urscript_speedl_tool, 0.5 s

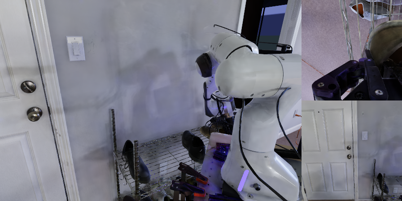R 558 640 1025, 33 93 -16, -31 26 91, 9. Camera 471, 0 34 94, 100 0 0

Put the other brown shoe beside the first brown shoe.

speedl(in_tool([-0.001, 0.000, -0.002, -0.01, 0.01, -0.01]), a=5)
rq_move(110)
